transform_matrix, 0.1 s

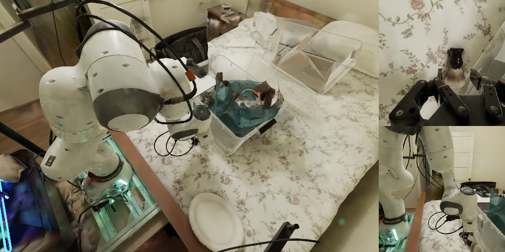R 439 -76 69, 17 19 -97, 83 51 24, 55. Camera 88 -426 901, 36 43 -83, 77 -64 0
matrix: -0.537 0.827 0.166 0.439 0.840 0.507 0.195 -0.076 0.077 0.244 -0.967 0.069; gripper: 0.055

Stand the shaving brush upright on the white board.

matrix: -0.512 0.845 0.156 0.443 0.853 0.478 0.210 -0.069 0.103 0.241 -0.965 0.069
